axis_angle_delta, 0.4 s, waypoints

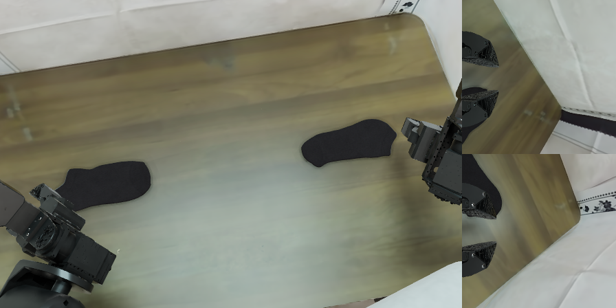R 473 -351 110, 56 -32 -76, -50 -87 0, 33. L 451 369 108, 58 52 -63, 72 -69 9, 33. Camera 156 65 880, 39 -7 -92, -17 -99 0

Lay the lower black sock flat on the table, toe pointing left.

done
